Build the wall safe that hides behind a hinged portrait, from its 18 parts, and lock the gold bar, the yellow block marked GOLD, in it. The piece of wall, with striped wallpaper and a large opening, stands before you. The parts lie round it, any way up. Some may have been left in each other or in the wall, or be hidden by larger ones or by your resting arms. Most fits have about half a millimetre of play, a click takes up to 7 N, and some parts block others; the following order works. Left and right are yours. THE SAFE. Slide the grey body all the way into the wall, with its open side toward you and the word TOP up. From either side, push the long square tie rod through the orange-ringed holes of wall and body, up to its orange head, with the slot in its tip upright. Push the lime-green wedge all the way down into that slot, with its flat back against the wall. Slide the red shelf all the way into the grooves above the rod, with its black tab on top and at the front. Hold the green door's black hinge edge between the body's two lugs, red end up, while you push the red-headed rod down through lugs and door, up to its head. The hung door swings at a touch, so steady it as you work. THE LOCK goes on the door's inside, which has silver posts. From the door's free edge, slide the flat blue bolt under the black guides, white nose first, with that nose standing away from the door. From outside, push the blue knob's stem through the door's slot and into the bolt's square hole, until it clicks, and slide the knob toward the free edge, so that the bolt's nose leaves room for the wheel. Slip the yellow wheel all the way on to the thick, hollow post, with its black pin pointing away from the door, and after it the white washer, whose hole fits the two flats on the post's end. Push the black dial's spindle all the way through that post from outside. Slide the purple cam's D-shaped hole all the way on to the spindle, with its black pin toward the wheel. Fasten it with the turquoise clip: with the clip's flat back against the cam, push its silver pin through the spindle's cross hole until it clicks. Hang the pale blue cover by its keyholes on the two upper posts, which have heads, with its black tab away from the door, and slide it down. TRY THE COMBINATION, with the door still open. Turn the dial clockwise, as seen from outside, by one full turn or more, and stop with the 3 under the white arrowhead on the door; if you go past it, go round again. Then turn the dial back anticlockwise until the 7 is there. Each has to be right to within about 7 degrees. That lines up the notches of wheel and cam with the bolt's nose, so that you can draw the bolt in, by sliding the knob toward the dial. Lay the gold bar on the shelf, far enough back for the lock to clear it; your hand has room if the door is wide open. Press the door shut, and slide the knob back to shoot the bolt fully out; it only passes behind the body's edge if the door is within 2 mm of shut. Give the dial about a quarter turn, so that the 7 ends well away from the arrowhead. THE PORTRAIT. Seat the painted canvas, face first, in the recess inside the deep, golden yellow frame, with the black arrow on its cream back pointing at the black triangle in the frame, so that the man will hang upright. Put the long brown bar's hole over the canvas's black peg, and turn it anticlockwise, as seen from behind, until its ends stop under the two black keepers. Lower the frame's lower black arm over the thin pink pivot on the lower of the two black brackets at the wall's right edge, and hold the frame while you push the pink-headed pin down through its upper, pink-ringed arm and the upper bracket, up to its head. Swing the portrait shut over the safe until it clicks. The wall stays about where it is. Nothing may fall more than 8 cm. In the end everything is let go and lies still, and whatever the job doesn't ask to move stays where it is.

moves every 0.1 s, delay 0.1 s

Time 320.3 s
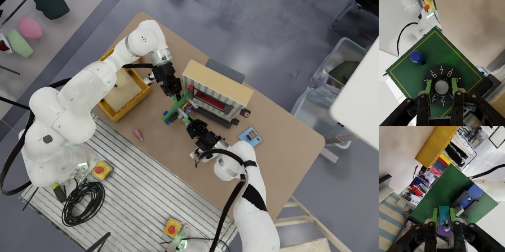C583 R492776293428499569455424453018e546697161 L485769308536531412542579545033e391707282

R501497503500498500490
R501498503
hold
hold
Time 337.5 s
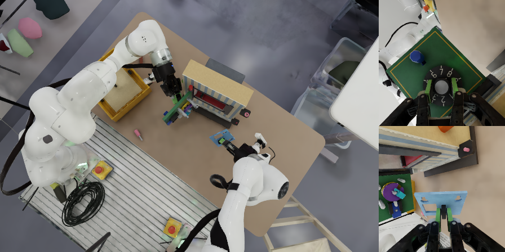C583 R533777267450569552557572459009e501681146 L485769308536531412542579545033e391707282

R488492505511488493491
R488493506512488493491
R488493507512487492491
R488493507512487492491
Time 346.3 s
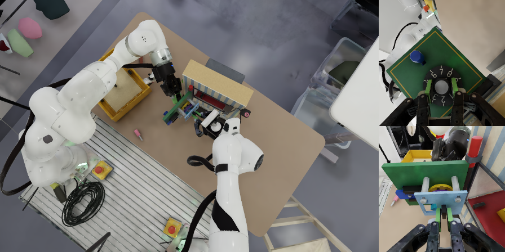C583 R503767295436550559568500574009e519684154 L485769308536531412542579545033e391707282

R500506500
R500508500
R500509500
R499509500
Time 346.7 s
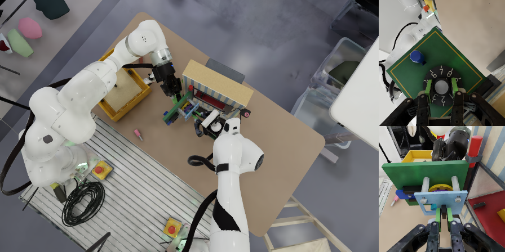C583 R503767295436550558567500574009e520684154 L485769308536531412542579545033e391707282

R499509500
R499509499
R499509499
R499509499
R499509499
R499509499
R499509499
R499509499
R499509499
R499509499
R499509499
R499509499
R500508499
R500506499
R500504499
R500503499
R500501499
R500500499
R500498499
R500497499
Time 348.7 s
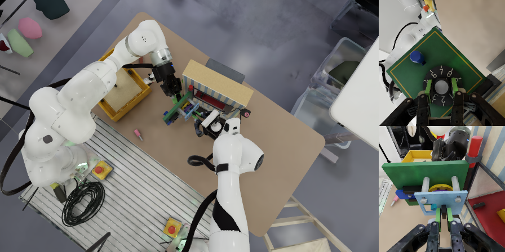C583 R503767295436550559568500574009e520684154 L485769308536531412542579545033e391707282

R500499499
R500502499
R500504499
R500505499
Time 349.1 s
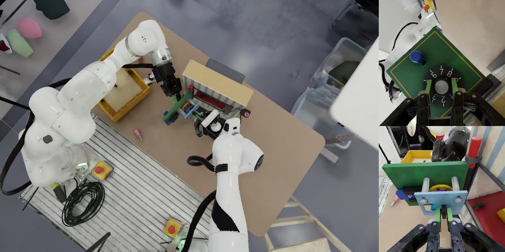C583 R503766295436550559568500574009e519684153 L485769308536531412542579545033e391707282

R500505499
R500505499
R500505500
R501505500
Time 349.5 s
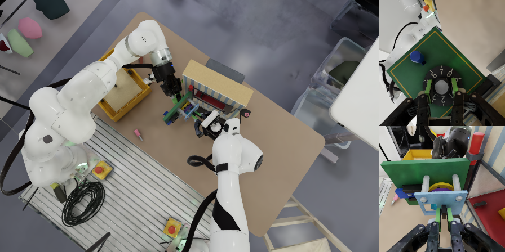C583 R503768295436550559568500574009e520684154 L485769308536531412542579545033e391707282

R500504500
R500503499
R501503499
R500503499
R500503499
R500503499
R501503499
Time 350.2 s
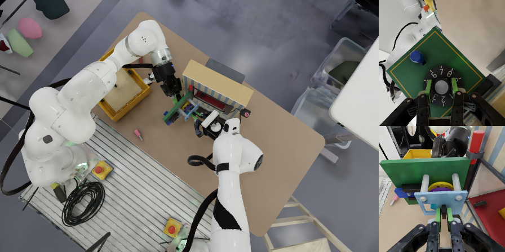C583 R503768295436550559568500574009e521684154 L485769308536531412542579545033e391707282

R501503499
R501503499
R501503499
R501502499
R501502499
R501502499
R501502499500500500514 L500500500500500500514
R501502499500500500514 L500500500500500500514
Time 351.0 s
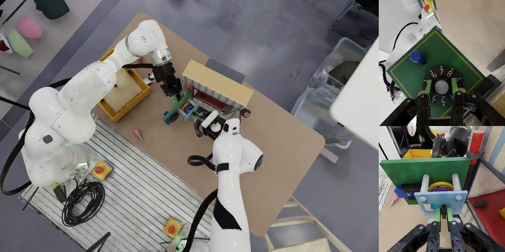C583 R503769295436550559568500574009e521684154 L485769308536531412542579545033e391707282

R501502499500500500514 L500500500500500500514
R498497502500500500506 L500502500500500500508
R498497502 L499504500
L500503500
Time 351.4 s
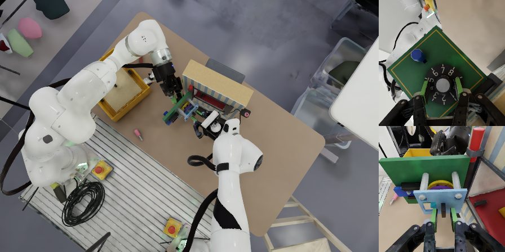C583 R503769295436550559568500574023e521684154 L485769308536531412542579545046e391707282

hold
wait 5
R504497497 L498499504
R507494493 L496497509
R513489487 L492493519
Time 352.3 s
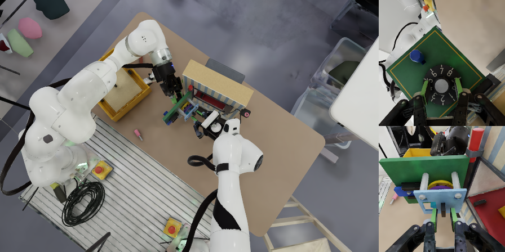C583 R504769294437550559568500574023e519684153 L485769309536531412542578545046e391708283

R516486484 L489491524
R518488480497503500500 L493494515498498499500
R518491477495505499500 L498499502496495498500
R517492474494506498500 L502501494494492496500
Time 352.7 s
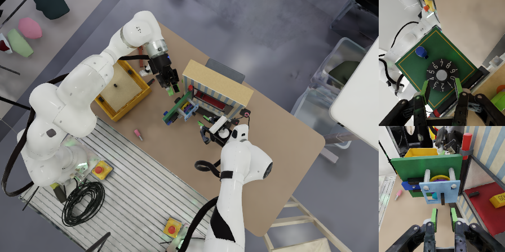C583 R511764287438553559570502572023e509682149 L482767317538530412542579545046e390709287

R518490473494506498500 L499501496495490495500
R519491474495505498500 L497500498495491496500
R519492474495504499500 L498500496495491496500
R520492473495504499500 L501501496495491495500
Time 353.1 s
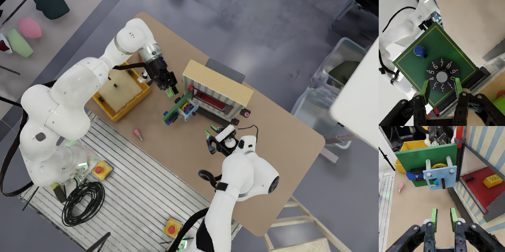C583 R519761276445560559576505565023e493681144 L481767315550521416541580544046e386704284

R519491474496504499500 L499502497496491495500
R518490474496504498500 L498500497495491496500
R518491473495504498500 L499499497495491496500
R519490474495504499500 L500500497495491496500
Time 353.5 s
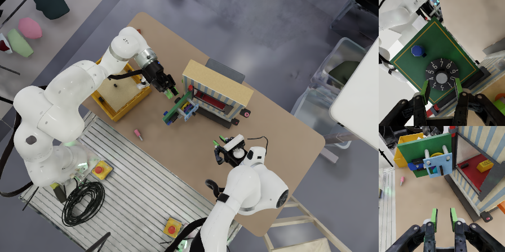C583 R528757265450565557580508560023e484682140 L481768314562512422540580544046e383700282

R519491474496504499500 L501500497495491496500
R520491474496504499500 L501499498495491495500
R518491474496503499500 L501499498496491495500
R518490474496503499500 L501499499498495498500
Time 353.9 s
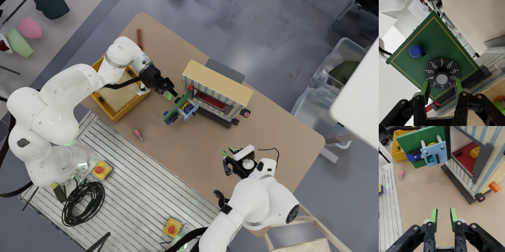C583 R536754254455570556584511554023e478684138 L481768314571502430540581544046e380698280

R519491474496504498500e489504501 L501499499
R519491474496504498500e489505501 L501498500
R518491474496503499500
R519490474495503499500
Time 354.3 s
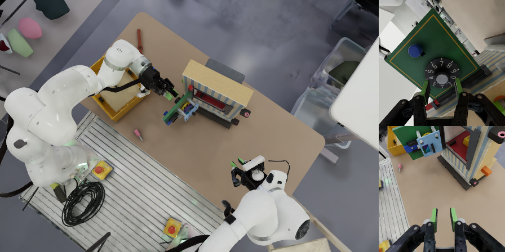C583 R544750243460575553587512548023e474686138 L482768313573501432540581544046e379697279

R520490475496504499500
R518489476495504498500
R518491475495504498500
R518491476495504498500
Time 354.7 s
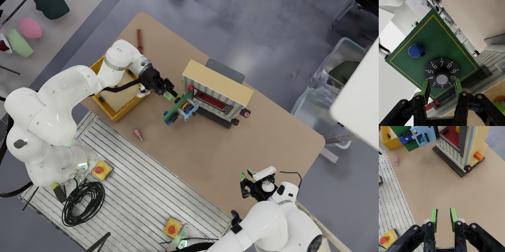C583 R553747232465579550590513541023e472686138 L482768313573501432539581544046e379697279

R511494486498502499500
R507495489498502499500
R508495489497502499500
R510494488497503499500
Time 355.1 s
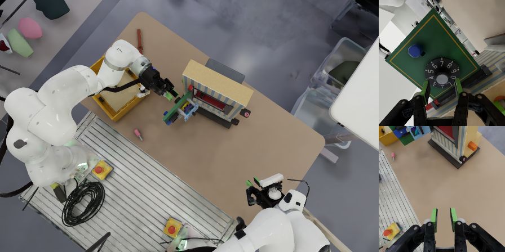C583 R558745225469582547592514536023e472687139 L481768313573501432539581544046e379697279

R507495492498502499500
R506497493498501499500
R504496494
R505496495499501500500
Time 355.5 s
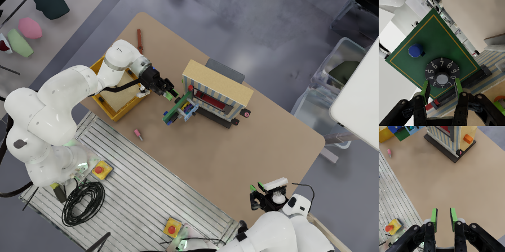C583 R561743221472585545593514533023e472687139 L481768313573501432539581544046e379697279

R505497495
R504497495499501499500
R504497496
R502497498
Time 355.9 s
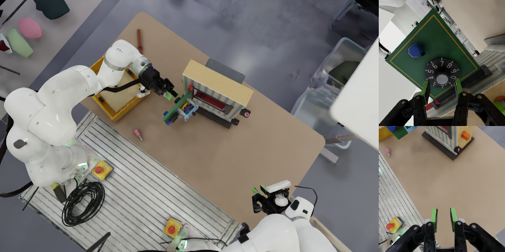C583 R562743219473586544594514531023e472687140 L481768313573501432539581544046e379697279

hold
hold
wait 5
L504500496
L507500493
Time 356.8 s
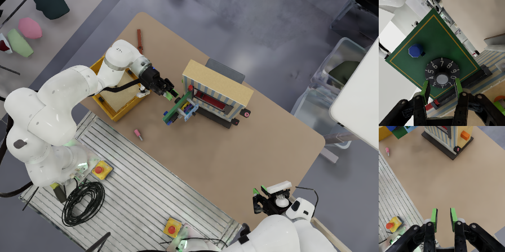C583 R563742219473586544594514531023e472687140 L482768313573501432540581544046e379697279

L509501492
L508501494
L505500497
L505500497
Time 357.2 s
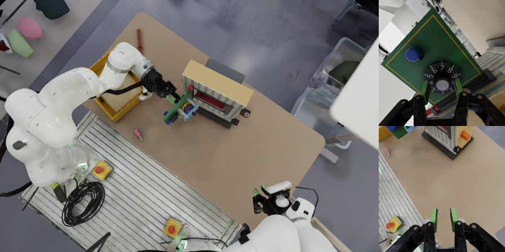C583 R563742219473586544594514531023e472687140 L484768310573501432539581544046e380696278

L506500496
L507500495
L506500496
L503500499500499499460
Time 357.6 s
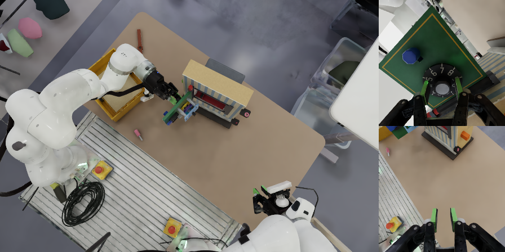C583 R563742219473586544594514531023e472687140 L486768308573501432540581544046e380696277

L501500501500499499460
L501500501500500499460
L501499501500500500466
L501499501500500500467
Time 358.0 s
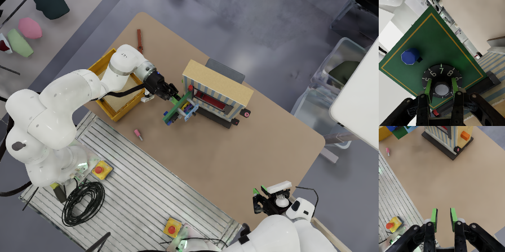C583 R563742219473586544594514531023e472687140 L487768308573501432540581544033e380696277

L500500501500500500467
L500500501500500500467
hold
hold
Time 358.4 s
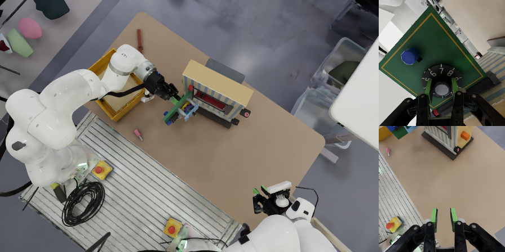C583 R563742219473586544594514531023e472687139 L487768308573501432540581544033e380696277

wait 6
L500500500508500492490
L500500500516500485490
L500500500525500476490
L500500499533500469490
L500500499535500467490
